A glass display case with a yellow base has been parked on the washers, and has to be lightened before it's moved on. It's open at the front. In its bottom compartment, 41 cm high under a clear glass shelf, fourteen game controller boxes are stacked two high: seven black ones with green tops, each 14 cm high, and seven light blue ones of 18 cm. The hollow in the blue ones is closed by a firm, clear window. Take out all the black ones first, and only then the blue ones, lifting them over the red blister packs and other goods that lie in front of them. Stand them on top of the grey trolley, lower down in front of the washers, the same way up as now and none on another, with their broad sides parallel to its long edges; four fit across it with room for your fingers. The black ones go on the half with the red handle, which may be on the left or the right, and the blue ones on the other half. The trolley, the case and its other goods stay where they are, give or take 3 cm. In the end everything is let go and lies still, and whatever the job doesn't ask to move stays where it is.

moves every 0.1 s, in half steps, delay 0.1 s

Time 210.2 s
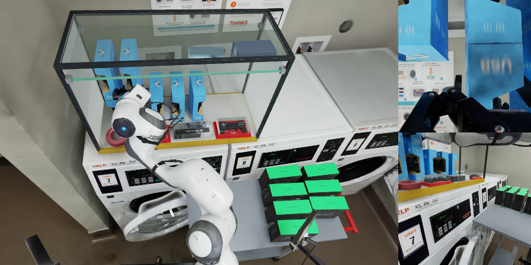C554 R438693443488539591401499487071e521697299

R503498497500502497460
R504502499500502497460
R504502499500502497460
R504502499500502497460
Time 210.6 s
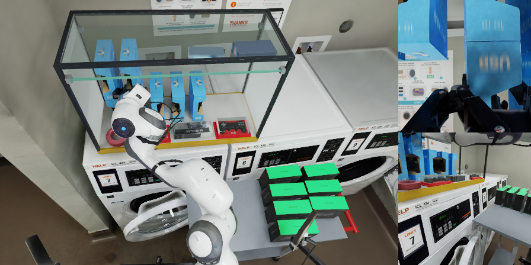C554 R438693443488539591401499487055e521697299

R504502499500502497460
R504502499
R504502499
R504502499
R504502499
R504502499
R504502499
hold
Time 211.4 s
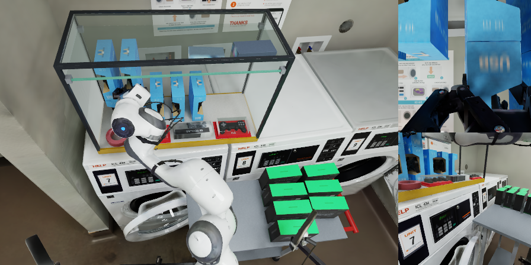C554 R438693443488539591401500487054e521697299

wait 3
R501492496
R503482494
R504478476
R504472459
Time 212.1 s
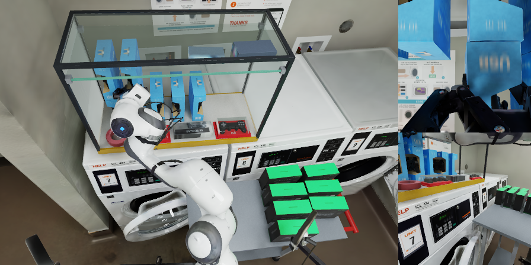C554 R439692443490539591401501489054e521697298

R504472431
R505474409
R502482418497500506490
R502488412499502507490
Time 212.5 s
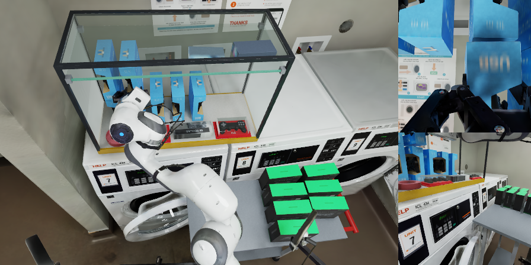C554 R441690435490539592401504488054e525694292

R502492409497504509490
R502490401499504510490
R501488419499502510490
R505490418499504510490
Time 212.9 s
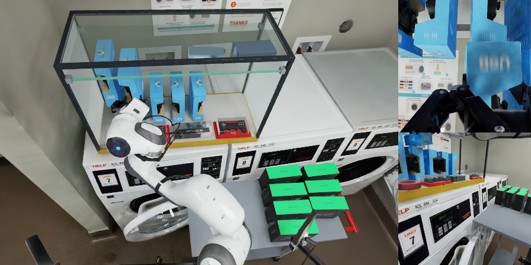C554 R442690423492539592401505490054e530691283

R505490415497508511490
R508490404497510511490
R502486421499506513490
R509492419499512513490
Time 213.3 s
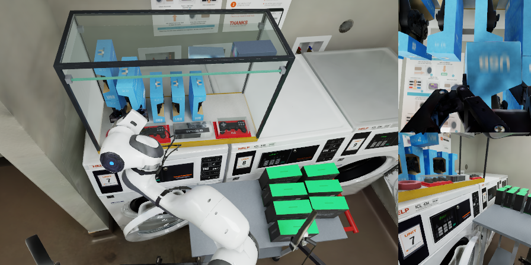C554 R444691411497539592400506495054e533689275

R518498416497518514490e518494445
R515496428497518514490e517496455
R526506425499524513490
R537516428499530513490
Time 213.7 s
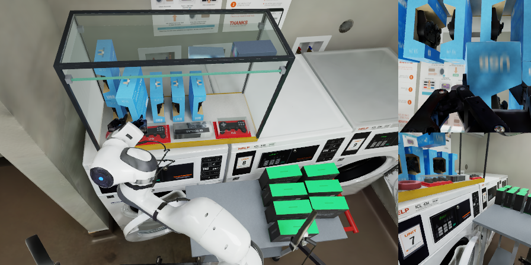C554 R446693401506539592400506504054e534687267

R535516436499528513490
R542514437502528513490
R550512440502528513490
R562514437503528514490
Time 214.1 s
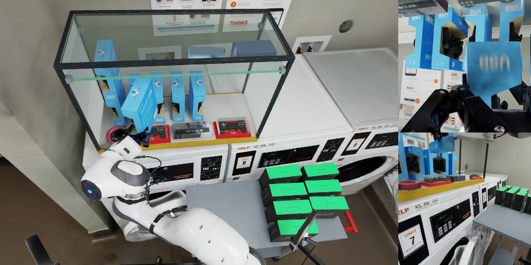C554 R453699392521539590402506521054e535686262

R546504450503520514490
R549504450503518514490
R556508449503518514490
R567514443502520516490
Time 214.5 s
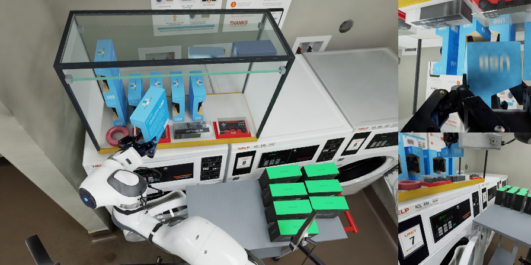C554 R462704386534537586406507534054e535685257

R552508450502514516490
R556510451502514516490
R560514453502514516490
R569520450503518517490
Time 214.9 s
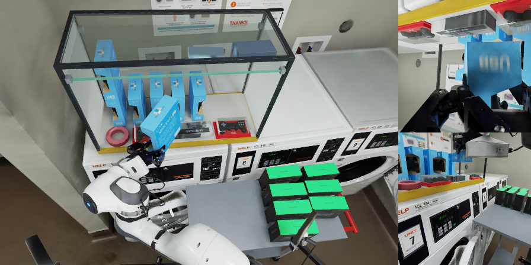C554 R471709381544537582411507545054e537686253

R553514457503512517490e538524464
R555516461503512517490e536526463
R559520463502514516490
R569526464502518516490
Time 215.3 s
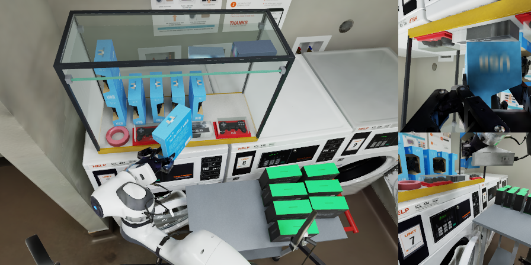C554 R481714377551537577416507553054e539687249

R551518468502514516490
R552520473503512517490
R554526477503514517490
R563534478502516518490
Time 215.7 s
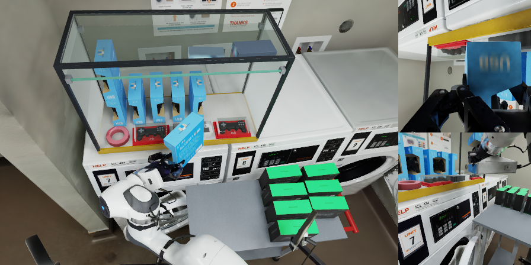C554 R491721374559538572421507561054e540688245

R551526483503512517490
R552528487503512517490
R554530491503512517490
R561536492503516517490
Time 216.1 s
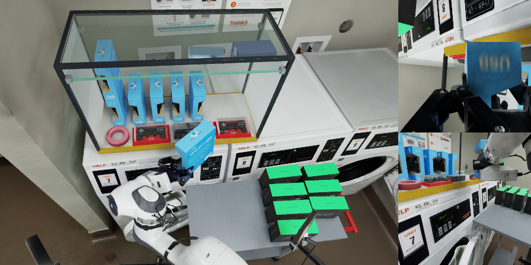C554 R501728372565540565427507568054e541689243

R547524495504512516490
R548526500506512514490
R550528504507514513490
R558534509507516513490
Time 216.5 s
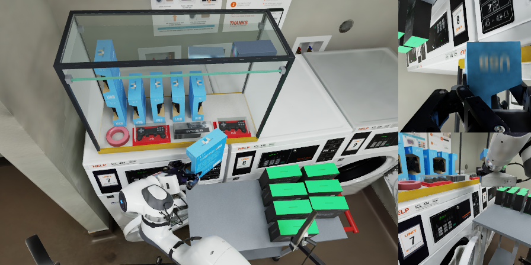C554 R510737371569544558433506574054e542689242

R544522512509512511490
R544524518509512508490
R543528525510514507490
R550538529510516507490
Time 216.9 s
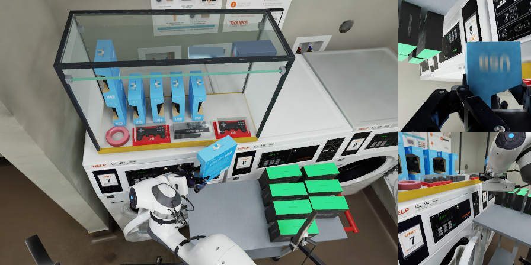C554 R521746370573547550441505581054e543690243

R536528529509514506490
R536530535509514506490e466476526
R536530541510516504490
R543534548510518504490
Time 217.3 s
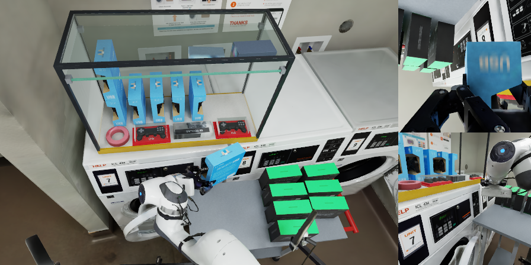C554 R528754371576549544447505585054e541689245

R536520546510514501490
R534522551510516501490
R533526552511518500490
R536538555510520501490
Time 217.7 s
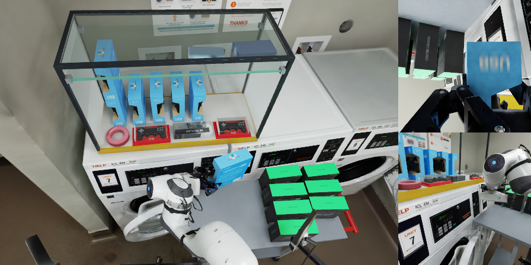C554 R536763373579549536456505590054e536685250

R526524551511516500490
R526526548511520497490
R527530544513522496490
R529538539511524497490
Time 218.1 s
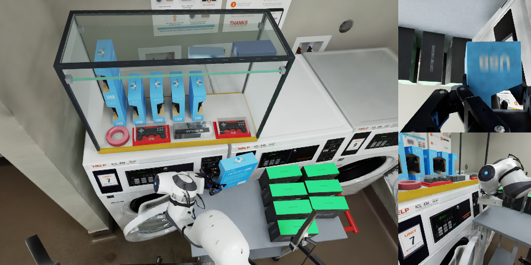C554 R544772375583548529464505593054e529682258

R531540534511526494490
R519514532513522493490e399484569
R519512530513522490490e437500573
R505496530513516493490
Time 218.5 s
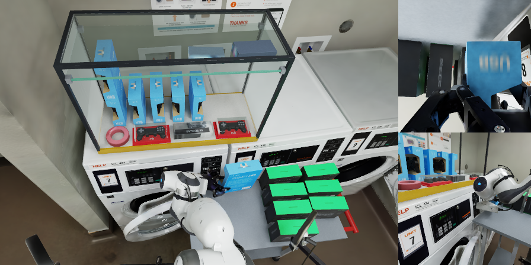C554 R551782376587546520475505597054e519680269

R509510525511516494490
R513520521510516496490
R516528521508514500490
R514538528509510503490
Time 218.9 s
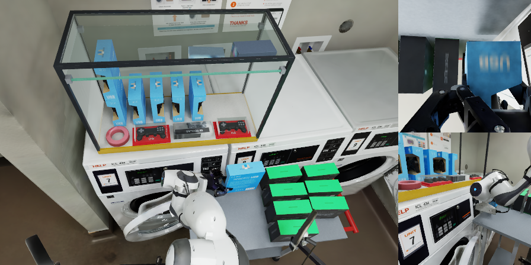C554 R555783375591538514484504599054e515681275

R512540534507506504490
R509538537506506506490
R503534537506504506490
R495526537506502506490
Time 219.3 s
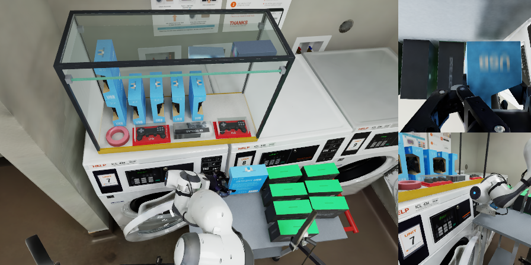C554 R560787375592537510488504599054e520684279

R492520537507500504490
R493518535507500504490
R496518535507500504490
R498518537507500504490
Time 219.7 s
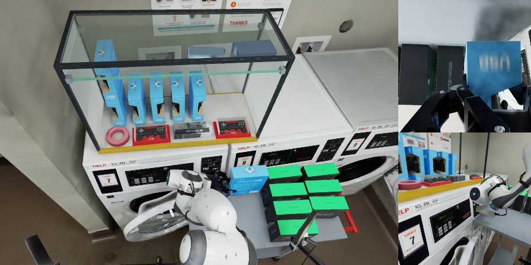C554 R561789376592538510488503599054e523686281

R496516535507500504490
R490514535507500504490
R488512533507500504490
R485510533506500503490
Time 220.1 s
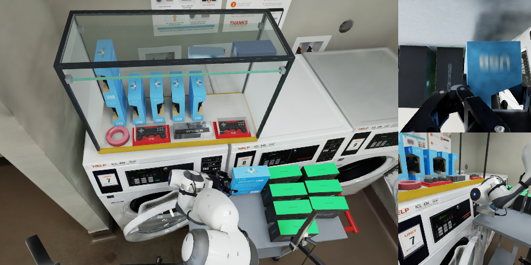C554 R563790376592538509489503599054e524687281

R483508531506500503490
R483508531506500503490
R486510528504500504490
R493510518
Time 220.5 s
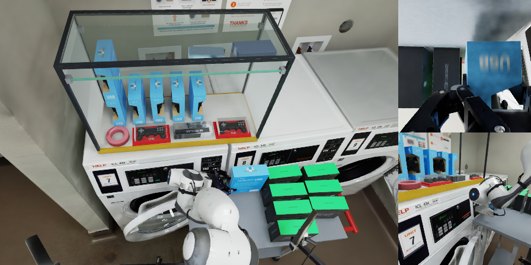C554 R561790379592538510488502599054e525688283

R499508510
R501504501
hold
R500494497
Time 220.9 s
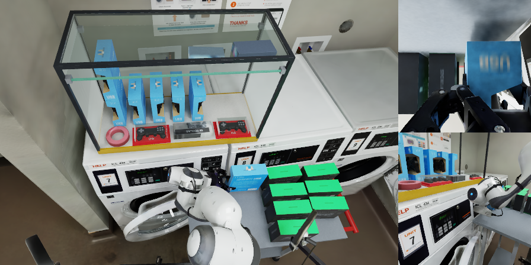C554 R561793381591540510489501599054e528690285

R500492497
R500492497
R500492497
R500492497
R500492497
R500492497
R500492497
R501500496
R501508496
R501512493
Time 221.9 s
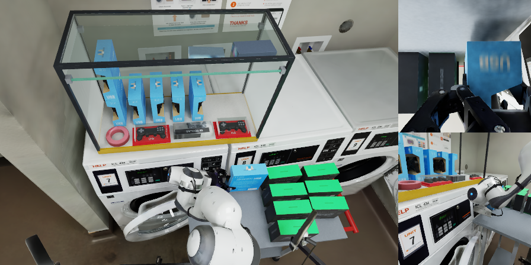C554 R561792381591540510489500599054e528690285

R501518493
R503524491
R503526494
R503530494
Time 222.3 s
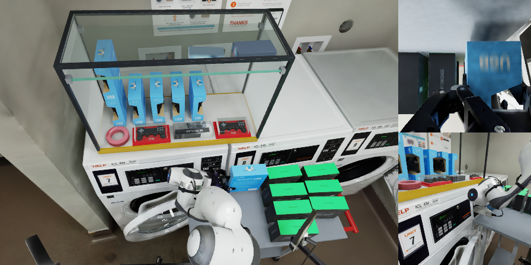C554 R561793380591539510489500599054e528690285

R500532497
R499530499
R497528500
R497526500
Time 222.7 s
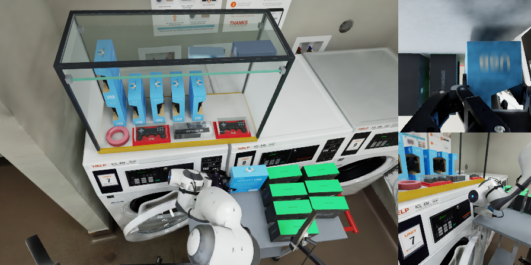C554 R562794380592538511488500599054e528691285

R497524500
R497522500
R497516500
R499510501
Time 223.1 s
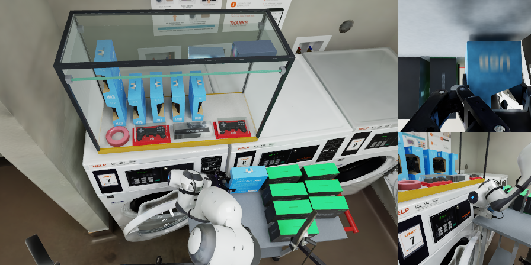C554 R561796380592539511488501599054e528692286

hold
hold
hold
hold
R500500503501500501517
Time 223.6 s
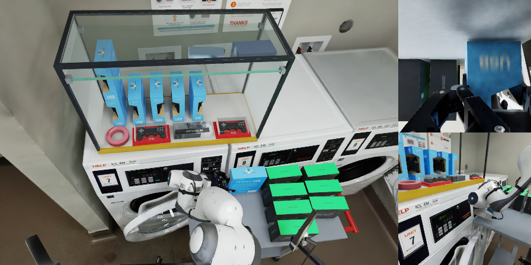C554 R561797380592539510488501599054e529692286

R500500503501500501517
R500500500500500500517
R500500500500500500514
hold
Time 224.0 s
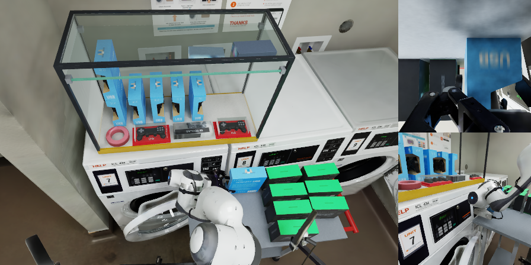C554 R561796380592539510489500599070e529693287

R497504497
R497504497
R499504496
R500502497
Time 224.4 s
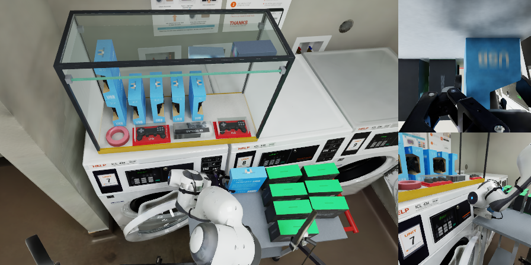C554 R561796380592539510489500599071e529693287

R500502497
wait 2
R493500496
R489498494
R483494495
R479492493
R476488490
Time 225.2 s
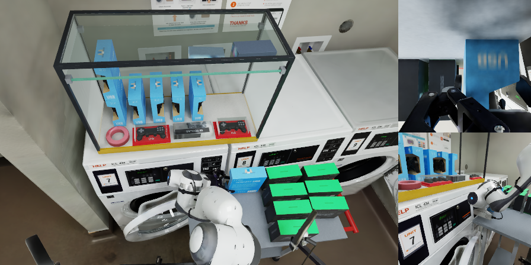C554 R560797381592539511488500599071e529693287

R474486489
R473484485
R473482482
R472478480
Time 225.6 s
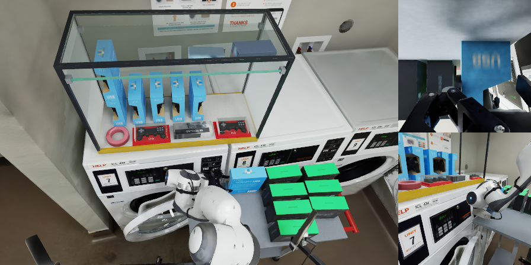C554 R557796381591539512487500599071e528692287

R472476480
R469474480
R467470479
R456464476
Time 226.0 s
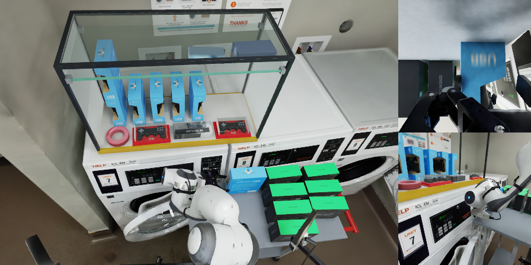C554 R553796381591540512487500599071e527692287

R445456474
R432446470501500493500
R422436465501498490500
R428436465501498490500
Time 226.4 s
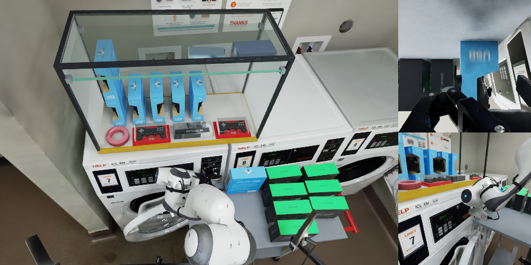C554 R545792380590541512487500599071e525690287

R411424460501494487500
R396414457503492486500
R382402457503488483500
R375396459503484480500
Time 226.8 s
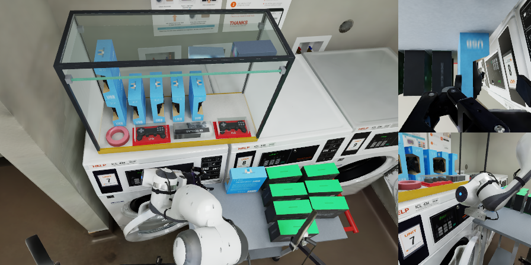C554 R530784378591539516482499598071e517686284

R379392466503482480500
R385394469500480480500
R392394476498478482500
R395400481496476484500
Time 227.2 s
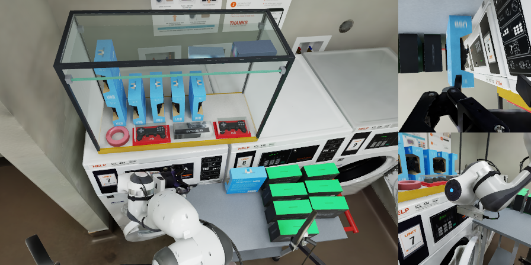C554 R508768376590532529471496596071e505680276

R398404487494474489500
R398404492493470493500
R400396500491464497500
R404388507492458503500
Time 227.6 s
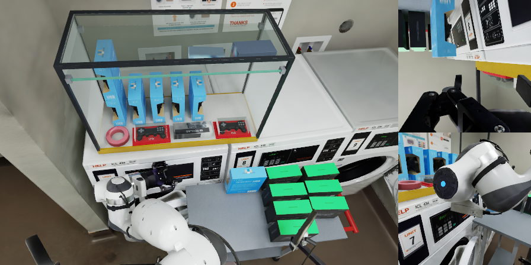C554 R490752374587525542457498590071e504678271

R415382506490454507500
R424380506487450510500
R432380506485446513500
R435382506483444511500
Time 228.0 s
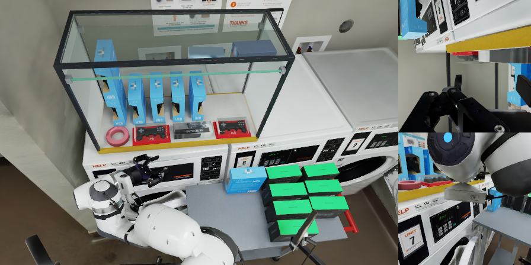C554 R474734376576526560438499579071e515680270

R435386512485442510500e619546490
R432392518485440510500e600544492
R425398530486438506500
R420400536487438502500
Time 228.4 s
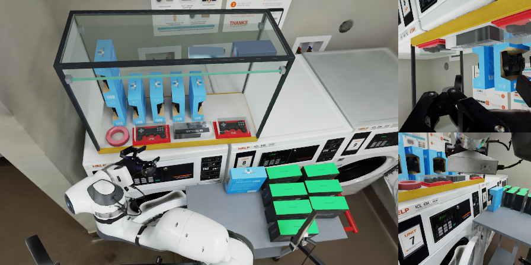C554 R464716378555535576420498560071e530685270

R409406550490438499500
R400412559491438497500
R400426562493446496500
R406442562494452494500
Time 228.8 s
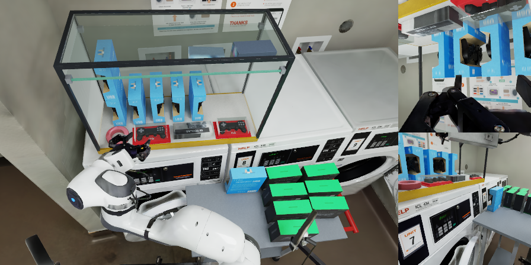C554 R452701386531540587406497535071e536689271

R409452559496458493500
R427466543499466493500
R427466543499468493500
R425462547501466493500
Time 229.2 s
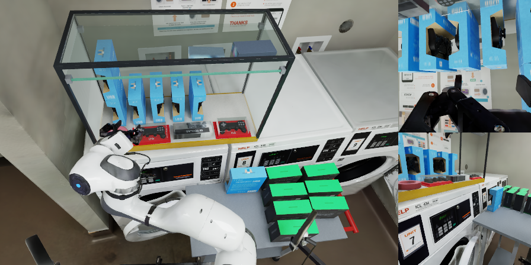C554 R442694395515542590402497518071e535691278

R418458555501464493500
R431464545501470493500e472500531
R431464547504470493500e468498533
R426462550504470493500
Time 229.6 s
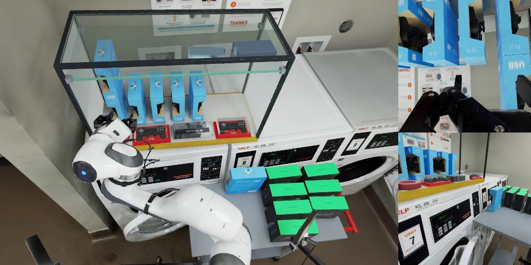C554 R434690403502542591400497504071e532692283

R426460553504470493500
R426464559506472491500
R428468556506476491500
R440474542504482493500
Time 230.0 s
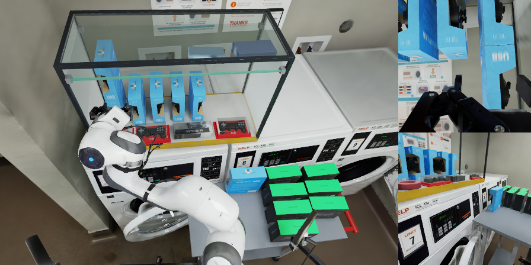C554 R427687412491541591400497492071e528694289

R449478537504486493500
R456478530507488493500
R462480527507488493500
R468480519507490493500
